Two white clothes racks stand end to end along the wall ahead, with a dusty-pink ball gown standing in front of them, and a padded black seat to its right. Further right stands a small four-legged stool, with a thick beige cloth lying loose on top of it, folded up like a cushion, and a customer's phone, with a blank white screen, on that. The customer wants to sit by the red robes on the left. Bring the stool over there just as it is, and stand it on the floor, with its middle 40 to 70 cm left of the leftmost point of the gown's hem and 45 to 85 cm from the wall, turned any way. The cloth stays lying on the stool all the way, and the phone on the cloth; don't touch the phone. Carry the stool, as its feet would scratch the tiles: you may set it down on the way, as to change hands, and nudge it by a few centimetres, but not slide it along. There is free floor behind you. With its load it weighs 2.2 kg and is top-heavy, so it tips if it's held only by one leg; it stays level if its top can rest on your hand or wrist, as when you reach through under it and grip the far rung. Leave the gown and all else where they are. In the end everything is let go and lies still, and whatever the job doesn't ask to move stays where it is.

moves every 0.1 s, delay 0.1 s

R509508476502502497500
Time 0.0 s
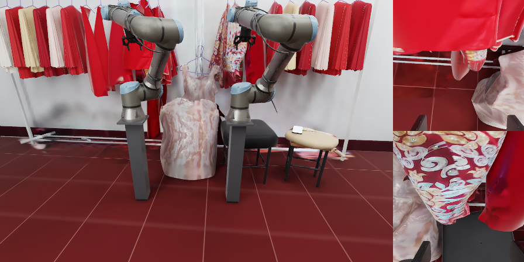C522 R583503655501587549600501496088 L384505659502589546600498498088

R518516453505503494500
R528525432508504493500
R531526431508504493500
R536531432509504495500
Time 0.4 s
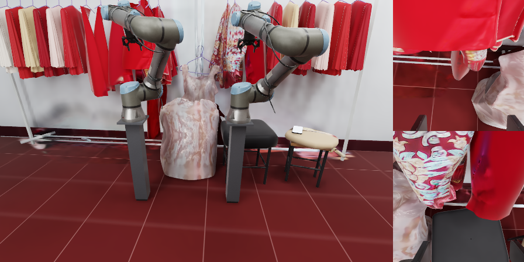C522 R591509639508584554600495492088 L384505659502589546600498498088

R539532435510503496500
R546537442510502498500
R550537447510501499500
R553540454510501502500
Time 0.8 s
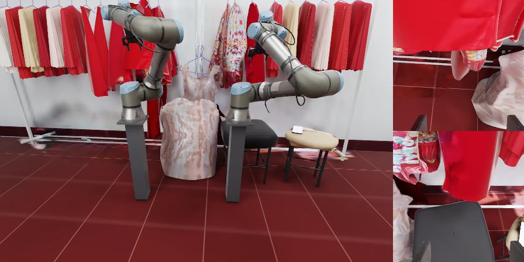C522 R606521617514576563599493487088 L384505659502589546600498498088

R554541455510500503500
R555544459509499505500
R557545460508499506500
R559547463508498508500
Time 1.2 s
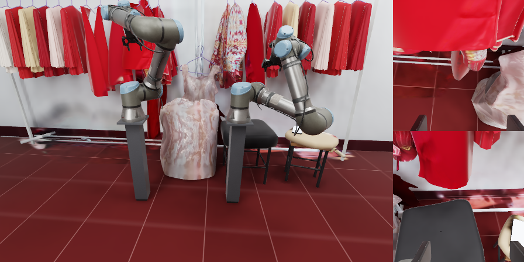C522 R629539600510568572599500487088 L384505659502589546600498498088

R560547463507498509500
R560547465508496510500
R560547466507496511500
R560547468509495512500
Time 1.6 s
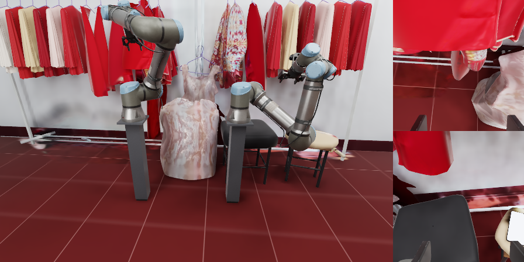C522 R649553589500563578599511491088 L384505659502589546600498498088

R561547469508496513500
R561547470510495514500
R562548471510495514500
R561549472512496514500
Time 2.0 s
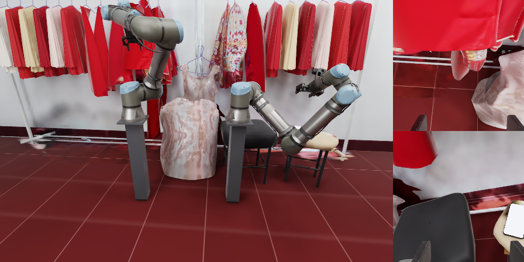C522 R674573577484551584595530500088 L384505659502589546600498498088

R561550473512497514500
R559552474514499515500
R558554475515499515500
R556556477517502514465
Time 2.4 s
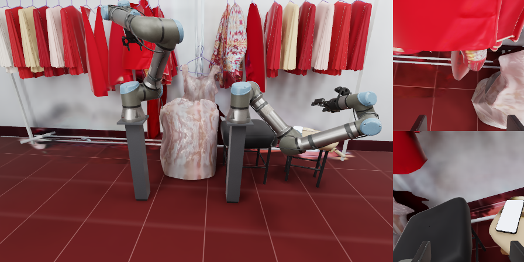C522 R696591568474533591588547508088 L384505659502589546600498498088

R555558479517503514465
R552560481518506513466
R550562482518508512483
R545565486518512511500
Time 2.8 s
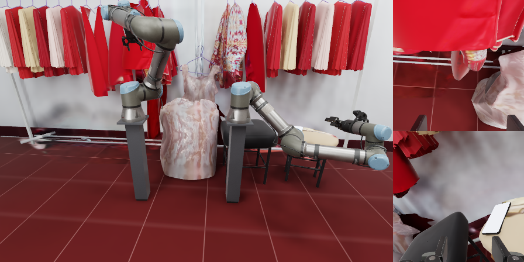C522 R713610562475511596580559514053 L384505659502589546600498498088

R542566487517515510500
R537568491517518510500
R535568492516519510500
R527565497514521511500
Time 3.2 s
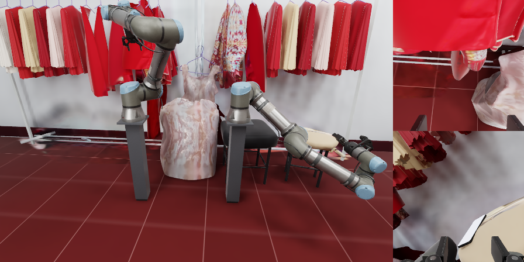C522 R728635559494487599573567513053 L384505659502589546600498498088

R522561500513522511500
R515558506510523512500
R510557509510524514500
R505552511505522516500
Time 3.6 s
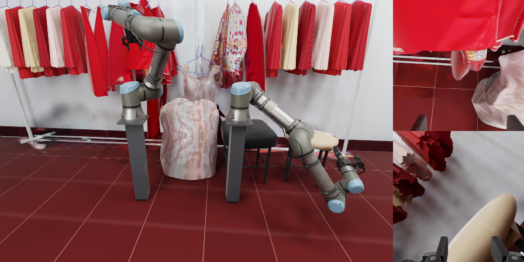C522 R735658560524473593564576505053 L384505659502589546600498498088

R501552513503521517500
R495549516499517520500
R490547518497515521500
R483543518494510524500
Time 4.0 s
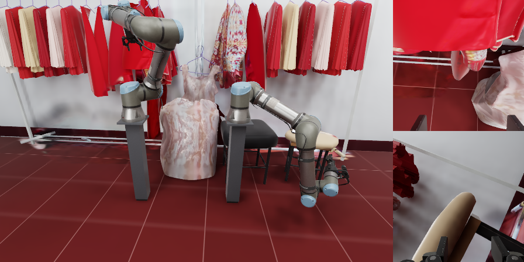C522 R735677565552481583545589493053 L384505659502589546600498498088

R478540518493507524500
R479531512493502522500
R480519510495499515500
R475515510495495516500
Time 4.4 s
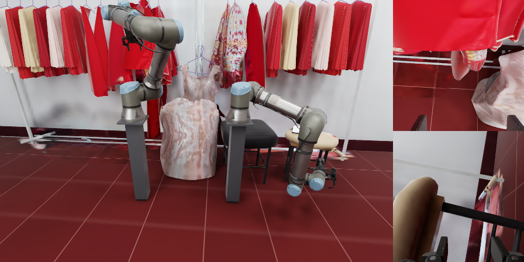C522 R727691571561504579517597482053 L384505659502589546600498498088

R465513513495490518500
R456514515495488521500
R456509511496486518500
R457508508498486516500
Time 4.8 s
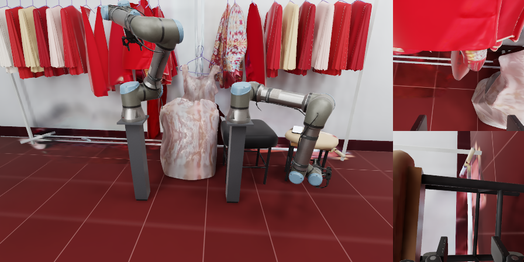C522 R712697576546524586494597476053 L384505659502589546600498498088

R475503503499490509500
R490501501500496503500
hold
hold
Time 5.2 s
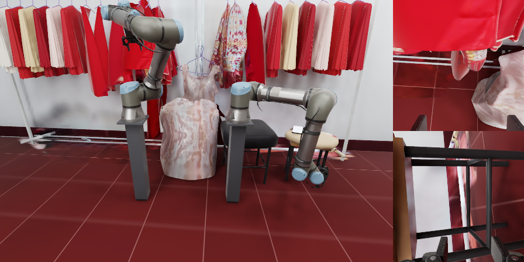C522 R705697576536528589489596475053 L384505659502589546600498498088

hold
hold
R503501506499500500500
R505502512
R513506530498499501500
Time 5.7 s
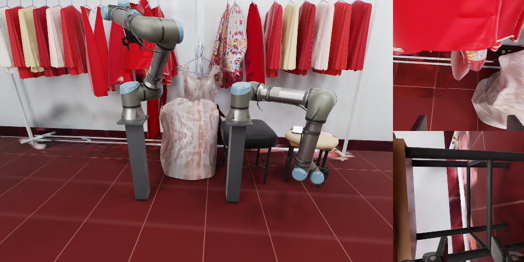C522 R706698577536528589490596474053 L384505659502589546600498498088

R519509543498498502500
R525511555496497502500
R526511558496498502500
R525513560495498502500
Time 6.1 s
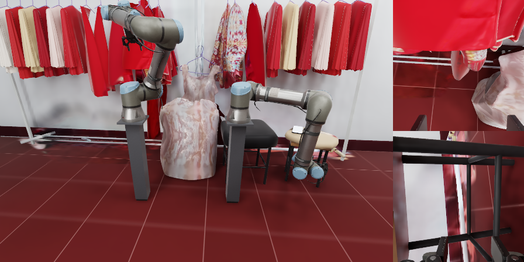C522 R713701593534532588489595470053 L384505659502589546600498498088

R525514561495499503500
R524516560493499504500
R524518560492500504500
R522522558491500504500
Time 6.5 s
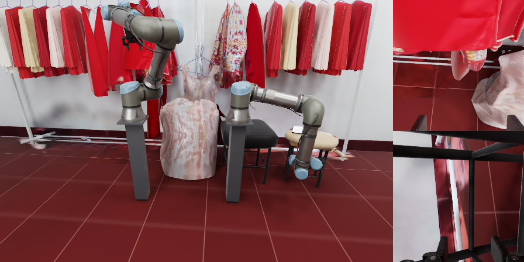C522 R722706617531541586486591461053 L384505659502589546600498498088

R521524556491500504500
R519528551492500504500
R519531547492500503500
R515532540493500503500
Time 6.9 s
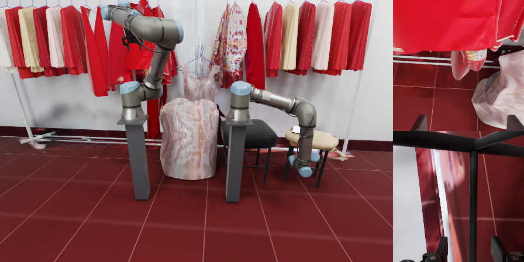C522 R729716636529551581482586452053 L384505659502589546600498498088

R513530535494500503500
R509525527496500502500
R508521522497500501500
R504514513
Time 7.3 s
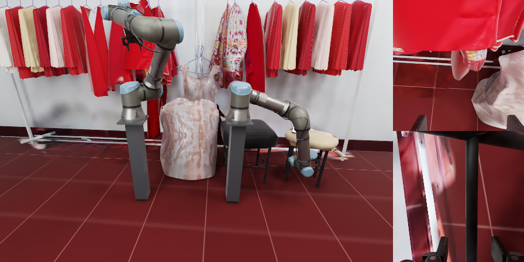C522 R733725647528557577481582446053 L384505659502589546600498498088

R502509508
R500504503
R500502502
hold
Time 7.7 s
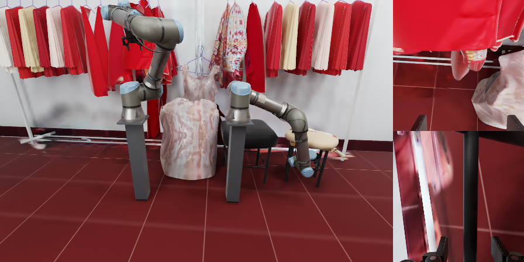C522 R734727649528558577480582446053 L384505659502589546600498498088

hold
R499499500499500501460
R499498500498500501460
R500498500498500501460
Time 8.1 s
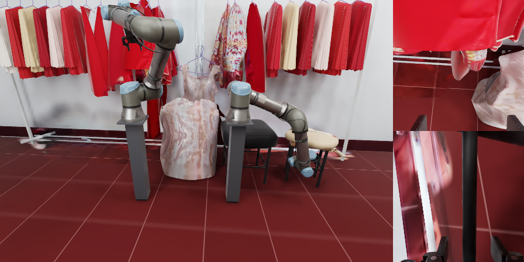C522 R733728649528558576480581445043 L384505659502589546600498498088

R502498500498500500465
R501499499498500501481
R501499499497500501485
R501498499497500501485
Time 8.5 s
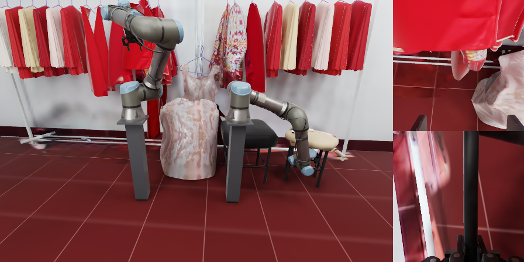C522 R733727649527561575479579443015 L384505659502589546600498498088

R501496500497500501485
R501492500
R502487500498500501490
R503483500
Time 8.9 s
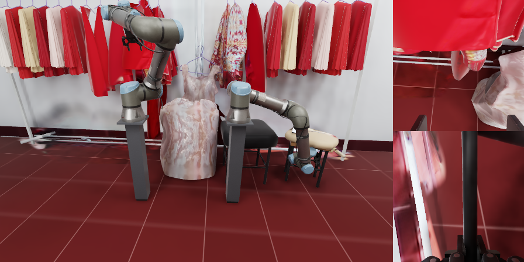C522 R732727649526564573477577441015 L384505659502589546600498498088

R505480500
R505481497500501498490
R505483493
R505486478500505498490
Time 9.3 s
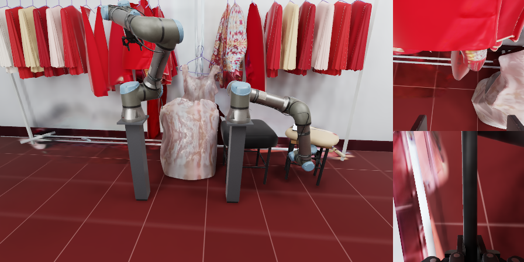C522 R732722648526564572476577440015 L384505659502589546600498498088

R504489466500507499490
R504491448500511499490
R503493439500512499490
R502494428500514499490
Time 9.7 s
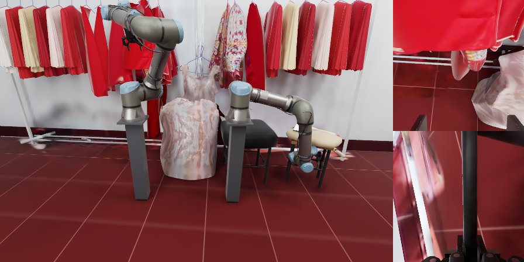C522 R732720632534564568470576443015 L384505659502589546600498498088

R501495424500515499490
R500495421500516499490
R499495421500516498490
R495495422500516499490
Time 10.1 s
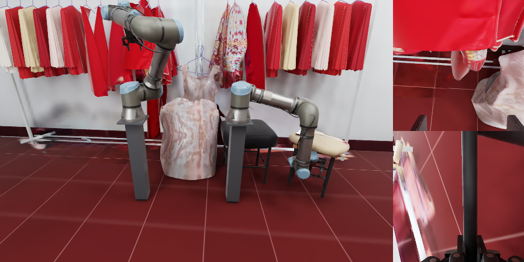C522 R732720604547564561459576450015 L384505659502589546600498498088

R493495422500516499490
R488497423500517499490
R488495422499517498490
R481497424500517499490
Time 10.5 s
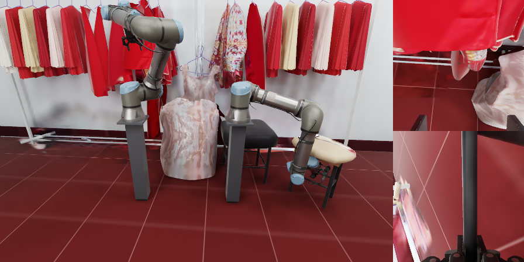C522 R730719580557564551451577458015 L384505659502589546600498498088

R477498425500517500490
R473498427500517500490
R471498428499517499490
R468498430500517499490
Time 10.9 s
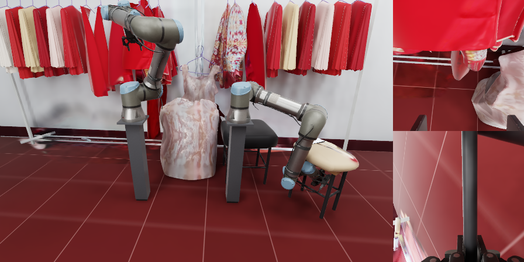C522 R721719550568564536443577471015 L384505659502589546600498498088

R466498432500517499490
R468497443500514500490
R471497451500512500490
R481498469499508500490
